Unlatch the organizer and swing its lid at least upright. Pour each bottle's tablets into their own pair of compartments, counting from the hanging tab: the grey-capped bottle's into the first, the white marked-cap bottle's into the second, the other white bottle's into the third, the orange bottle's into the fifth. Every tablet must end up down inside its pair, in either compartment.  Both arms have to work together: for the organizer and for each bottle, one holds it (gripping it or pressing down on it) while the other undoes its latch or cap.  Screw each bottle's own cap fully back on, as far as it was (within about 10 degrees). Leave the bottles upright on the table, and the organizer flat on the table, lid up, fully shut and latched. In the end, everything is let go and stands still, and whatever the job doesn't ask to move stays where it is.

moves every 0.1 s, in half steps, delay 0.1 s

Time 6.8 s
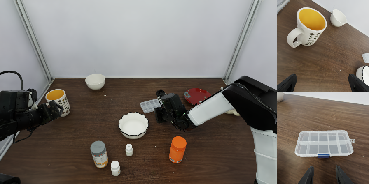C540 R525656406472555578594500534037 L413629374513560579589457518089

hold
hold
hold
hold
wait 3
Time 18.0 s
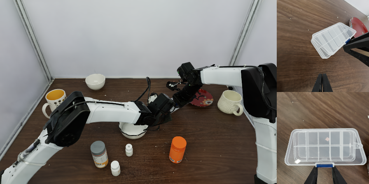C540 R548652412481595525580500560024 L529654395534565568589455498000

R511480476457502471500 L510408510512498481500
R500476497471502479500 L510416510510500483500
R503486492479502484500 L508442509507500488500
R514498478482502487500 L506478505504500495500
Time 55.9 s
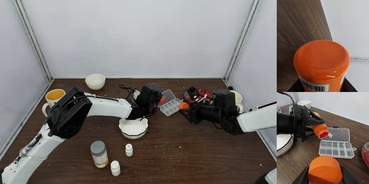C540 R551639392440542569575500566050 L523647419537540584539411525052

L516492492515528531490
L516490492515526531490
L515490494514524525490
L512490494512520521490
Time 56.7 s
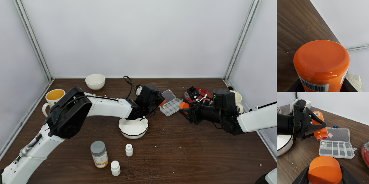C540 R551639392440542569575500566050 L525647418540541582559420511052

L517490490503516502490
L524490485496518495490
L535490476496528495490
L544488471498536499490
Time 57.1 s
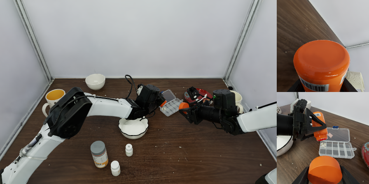C540 R551639392440542569575500566050 L526647417544542580560421508052

L537486473504536505490
L531484478509534512490
L523482482512530514490
L520480487514526515490
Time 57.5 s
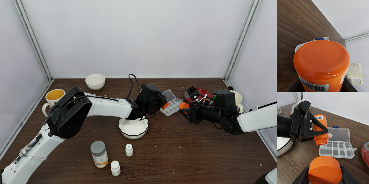C540 R551639392440542569575500566050 L530648415552543574564423500052

L517478488515524516490
L516478489516524515490
L517476488518526516490
L517476488518526516490
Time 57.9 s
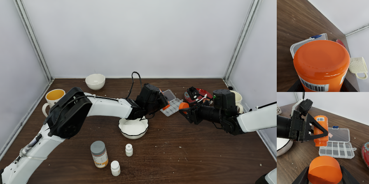C540 R551639392440542569575500566050 L531648414554544572569429491052

L518476486520528517490
L519476484520530520490
L518476486523532522490
L516478485525532526490
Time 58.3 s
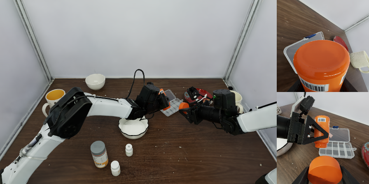C540 R551639392440542569575500566050 L532648413557543570574436479052

L512478487520526520490
L511480488515520514490
L513456482508520503490
L516432475505522496490
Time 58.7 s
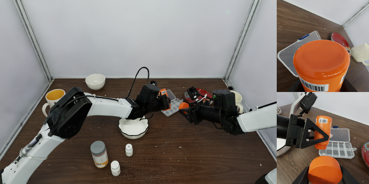C540 R551639392440542568575500566050 L533647413559543568577444469052

R487464518524514515490 L517416478477520471490
R474430535549528531490 L516400482452514444490
R463436537551530535490 L510404493424506421490
R455444531543526537490 L506414502407500411490
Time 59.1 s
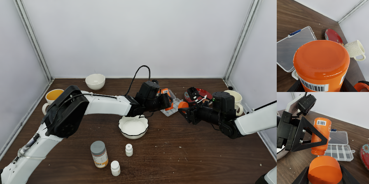C540 R548639394442531575579498561050 L536642409569543558566429475052

R467448525535522531490 L492442514394492411490
R478452519525518526490 L485466516387486414490
R490458513518514519490 L495470504416492435490
R497464510513510512490 L505472494446498455490
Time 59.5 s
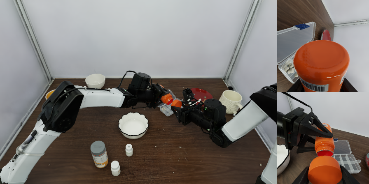C540 R543637396445517582583500556050 L532639414579541547535409521052

R500470507510508510490 L514474488473504473490
R499480504506504505490 L515476486489506482490
R498486503505504504490 L514476488495508486490
R496490502 L512476491498508489490
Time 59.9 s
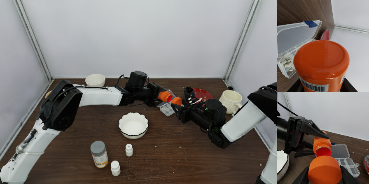C540 R543634397446513583584500554050 L532638414581539544527409532052

R496490502 L510480493502508491490
R497492500 L506484495502504494490
R500494503 L504488498
R500496503 L500492500
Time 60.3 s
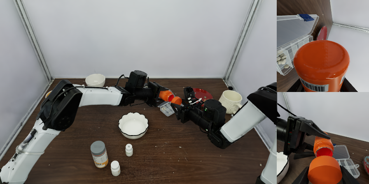C540 R543634397447512584585500553050 L533636413583536541524408532052

R499496502 L500496500
hold
hold
R499496502
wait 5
L517498478502504501490
L535498456500510500490
L538498449500510500490
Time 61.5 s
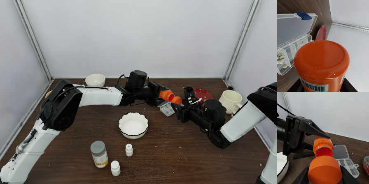C540 R543634397447512584585501553050 L535636412584536540524408531052

L536498452500510500490
L526498465500508500490
R497498500 L519498472500506500490
R492496507 L510498483
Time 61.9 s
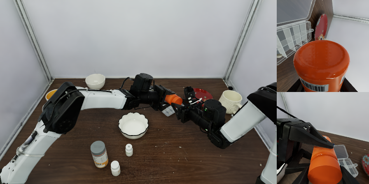C540 R543634398449513585586500552050 L540636405586536536525408530052

R488496513 L508498486
R488496513 L508498486
R489496512 L509498484
R492496507489500522490 L512498481500506500490
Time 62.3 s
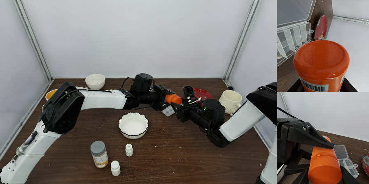C540 R543634399449513585586500552050 L540636406585536538525408530052

R492496504476502542490 L513498480500506500490
R492496504456506572490 L512498481500506500490
R492496504444508593490 L512498481500506500490
R492496504434510608490 L512498481500506500490
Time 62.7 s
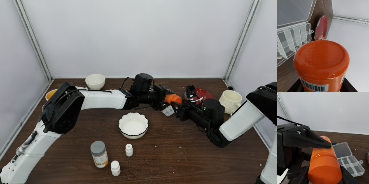C540 R543634399449513585584528546050 L540636406585536538525408530052

R492496504431510616490 L510498483
R497494498427512622490 L507498488
R502494491424512626490 L503498492498504499490
R502490491428512621490 L505494494
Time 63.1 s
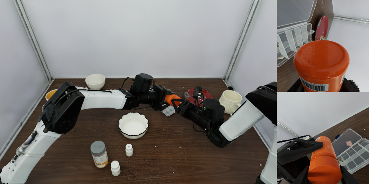C540 R543634398448514585563573527050 L539637406585537538526408530052

R502492491433512614490 L505494494
R502490494451510583490 L504494495
R502490494469506555490 L504492495
R502490494488502526490 L504492495
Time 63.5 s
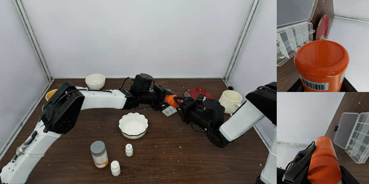C540 R543635398448514584521598497050 L539637406585537537527409531052

R502488494498500509490 L505492496
R504488495 L505492496
R504488495 L505492496
R504488495 L505492496
R502488494 L505492496
R502488494 L505492496
R502488494 L504492498
R504490495 L504492498
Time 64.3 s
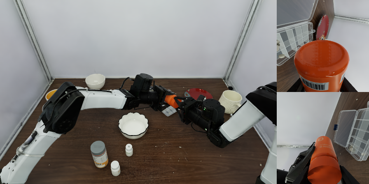C540 R543635398448514584520598496050 L540637405585537537527409531052

R501490498 L503494500
R500492500 L502494501
R500492500 L500494503
R500492500 L500494503
R500492500 L500494503
R500492500 L500494503
R499492502 L500494503
R497492500 L500494503
R497492500 L500494503
R499492502 L500496503
R499492502 L500496503
R499494502 L500496503501500498534
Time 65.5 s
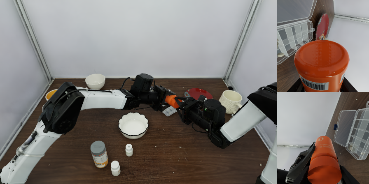C540 R543634397448514584520598496050 L540637405585537536526409531052

R499494502 L499496502501500498534
R499494502 L500496500501500498532
R502512501502502487490 L483516520500490507500
R502526501500502480490 L466528542496482512500
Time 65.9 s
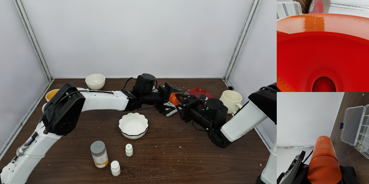C540 R543630398447508584508600496050 L545632399591531529523406527085

R500526500501500478490 L467530541496482512500
R500526500500500480490 L468530536496482512500
R523568499480500473490 L453528557497478510500
R544608498461498469490 L438522573498476509500
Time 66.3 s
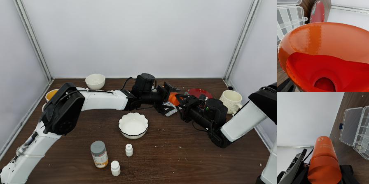C540 R543632397447511584513599496050 L542634402589533532524407528085

R563574462459484455490 L428516584498476506500
R574520423465470447490 L422516584498478506500
R563478388472454437490 L430504580502480501500
R545466366477442433490 L440504567502482501500
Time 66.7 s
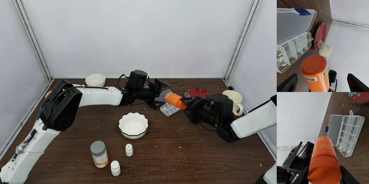C540 R552632395446527580528595487050 L533635414584536541523408532085

R527504366472438424490 L461502543502488501500
R520524376466438418490 L475502527502492501500
R517528383467436413490 L490502510
R515524386473436413490
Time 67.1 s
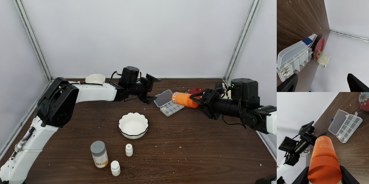C540 R556617379440548564561579499050 L525636423581536547521408533085

R508530392474436414490 L502502497
R501536391476434412490 L504502495
R494544401476436412490 L502502497
R493550412477438411490
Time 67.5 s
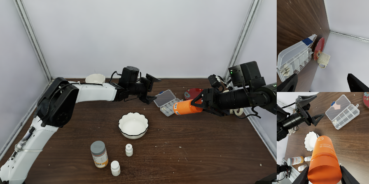C540 R553613366445571544583552520050 L525636423581536547521408533085

R488556422477440411490
R485558429480442410490
R468562439482442417490
R455568447484444421490
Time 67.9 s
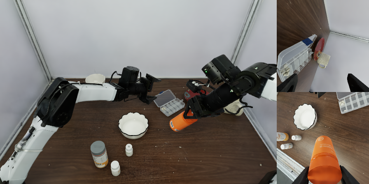C540 R544618356464590523586523546050 L525636423580536547521408533085

R469600465476458428490
R486628479468472432490
R513606492475488447490
R524564495483494462490 L503496500
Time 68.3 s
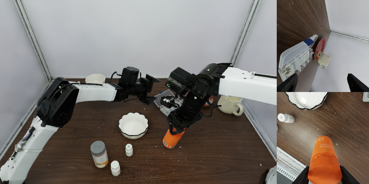C540 R536633352489599506580505560050 L524636423580536547521408534085

R526520495493496480490 L503496500
R522500494497498488490
R522504491497498488490
R522504491497498488490
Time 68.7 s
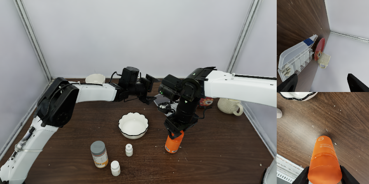C540 R536635353492600505579503561050 L524636423580536547521408533085

R519512492494498488490
R515518494494498488490
R508524496493500490490
R504530498493500490490
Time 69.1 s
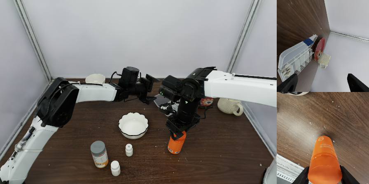C540 R538635352496600504579500562050 L524636423580536547521408533085

R503534500491500488490
R503534500491500488490
R501526498493500492490
R501518498495500494490
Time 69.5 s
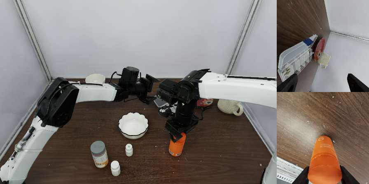C540 R539639352500600501579499562050 L524636423580536547521408533085

R502512497
R501510498
R502510497497500498526
R502510497497500498526
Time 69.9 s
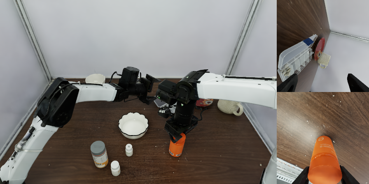C540 R539639352501600501579499562050 L525636423580536547521408533085

R502510497497500498524
R502510497
R502508497
R501504498
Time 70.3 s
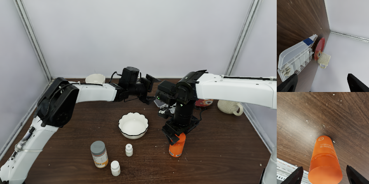C540 R539640352502600500579499562074 L525636423580536547521408533085

hold
hold
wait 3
R500470497507500510500 L473504455504522518489
R498438499514500521500 L447512411509542534489
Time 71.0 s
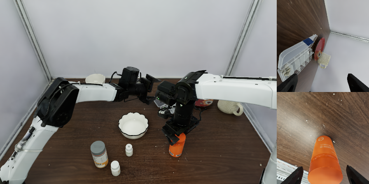C540 R539640352502600500579499562074 L524636423580536547522408532083

R486404505521504538500 L418512379516556549492
R477378511528506556500 L406508368519564554500
R490394550523524567500 L401512372523566557500
R503420590517542575500 L393534373522566561500
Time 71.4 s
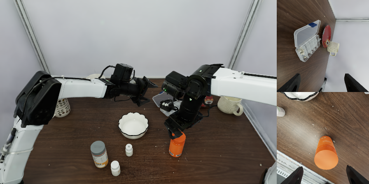C540 R537626353482598511579507561074 L514628406582548532547412511075

R521452623507558578500 L391552369521566566500
R521468633506562579500 L389558365520568567500
R511462633510560584511 L387554364520568567500
R507452635517558588511 L387546364522570568500
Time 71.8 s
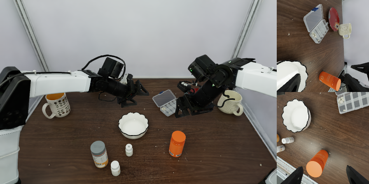C540 R545624369463590520589529535076 L503626392575562521565426484075

R509444639520558590507 L385544363522570568500
R514442642523560589500 L383544366522568571500
R518442643523562589500 L384546361521568573500
R523444644524564588500 L381548365521566576500
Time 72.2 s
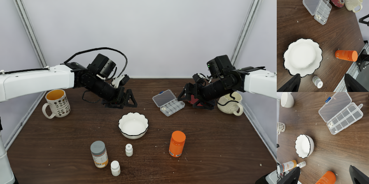C540 R552624390443570543579561505085 L488622373561578513571454447075

R528454643523564589500 L377546367521566576500
R532464641520566590500 L374544371523564577500
R535478633515566591500 L381538372521564573500
R539482629512568591500 L390532376522564568500
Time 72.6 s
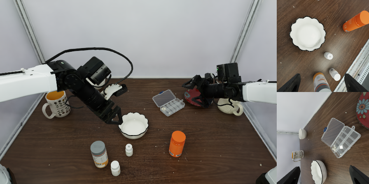C540 R557628408441549564551584482085 L476620355542590513558484420075

R539488616508564583500 L411556402508552563500
R536494602506560576500 L426584428498538563500
R530486577507546560500 L441596459490522557500
R524478558509536549500 L451596469486514552500
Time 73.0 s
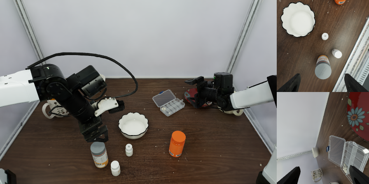C540 R561636422448536577515593466085 L469621343528595514539502408075

R520464537513524532500 L459578477485508541500
R515456526516516522500 L466562479486504532500
R513454520516510515500 L466554482485500526500
R510460513516506509500 L468552483485498526500
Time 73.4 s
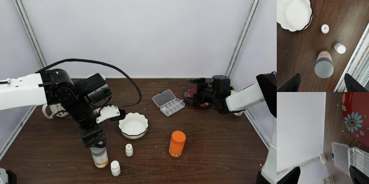C540 R562636426451531582502594465085 L468624343522597513536504407075

R509466512514506508500 L468552483485498526500
R510468510514504505500 L469552482485498526500
R508470509512504504500 L472546484486498522500
R508478506510502503500 L480530487489498514500
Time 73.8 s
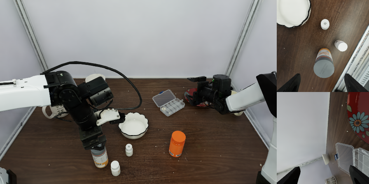C540 R562634426452528583500595468085 L466628342516598509535503407075

R503486502506502502500 L489510494495498506500
R500492500
hold
L503496502
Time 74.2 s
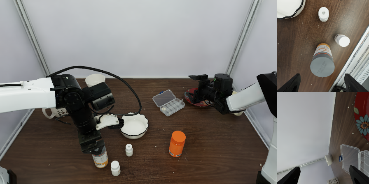C540 R563631427453524585498596472085 L464631340510599506535502406075

R500504497 L503496502
R500504497 L503496502
R500504497 L503496502
L503496502
L503496502
L503496502
L503496502
L502514504496500505500
L502532504494500511500
L499550504490500517500
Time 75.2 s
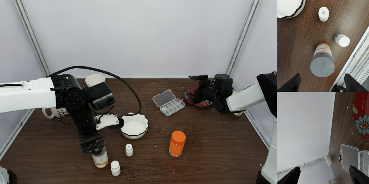C540 R563632427453524585498596471085 L464632340509599505535502406075

L498558503487500520500
L499540502492500514500
L499518502497500508500
hold
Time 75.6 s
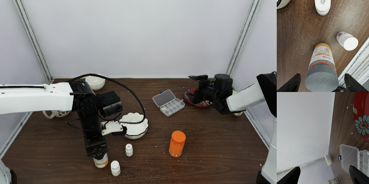C540 R563632427453525585498596471085 L464640340499600500535500406075

L499496502
hold
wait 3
L499498502500500500460
L500498500500500500460
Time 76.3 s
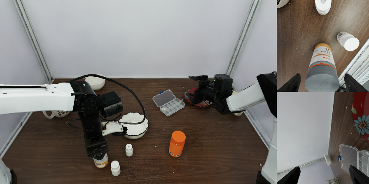C540 R563632427453525584498596471085 L464640340499600500535500406062

L500498500500500500460
L500498500500500500460
L500498500500500500460
L500498500500500500460
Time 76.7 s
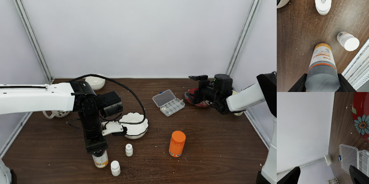C540 R563632427453525584498596471085 L464640340499600500535500406050

L506466505508500486490
L510434507516500472490
L531404528526500455490
L550386547535502443490
L578398580541504438490
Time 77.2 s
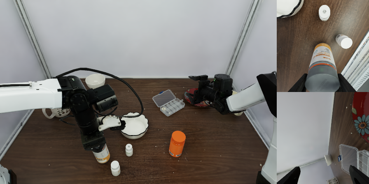C540 R563632427453525584498596471085 L465629342514599509537503407050

L598416606544506438490
L612426621547508437490
L622424628549510434490
L628420630551514431490
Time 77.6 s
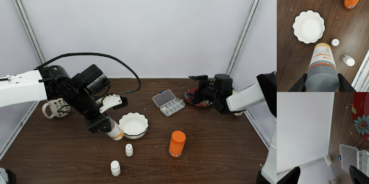C540 R563632427453525584498596471085 L475619357538588528540511409050

L632418631554516431490
L631420629554516431490
L627422624557516430490
L622428621557516430490
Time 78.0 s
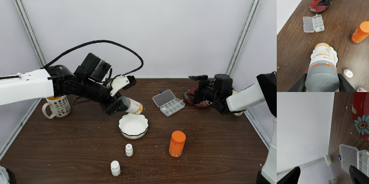C540 R563632427453525584498596471085 L490610376561566544543519412050

L617430617558516431490
L613432616558514431490
L608430613561514431490
L605430610561514431490
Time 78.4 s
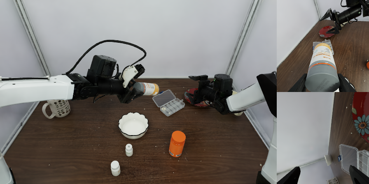C540 R563632427453525584498596471085 L505610393575540552546524415050

L603422609562512429490
L602418611562512427490
L597420604561510428490
L594434605555510429490
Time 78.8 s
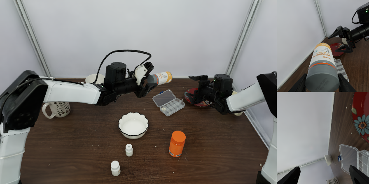C540 R563632427453525584498596471085 L521611413583509556551530419050

L589450601552510434490
L556452562576502472490
L522458521600490512490
L497456490621476545490
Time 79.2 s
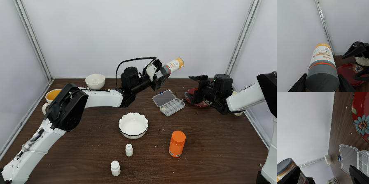C540 R563632427453525584498596471085 L533613428583484554556540427050

L493436482640468559490
L498452486645466570490
L500472490645464580490
L502510494598478570490
